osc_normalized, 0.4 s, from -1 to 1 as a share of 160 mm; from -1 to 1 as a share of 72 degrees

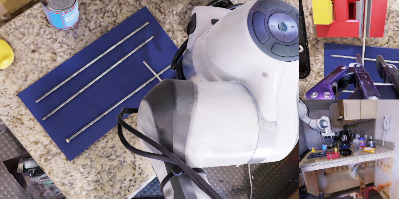R 549 26 115, -1 1 -100, -67 74 1, 29. Camera 455 200 708, 10 -19 -98, -2 -98 19

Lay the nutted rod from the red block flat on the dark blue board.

[-0.006, -0.008, -0.230, 0.000, 0.000, 0.000, 0.33]
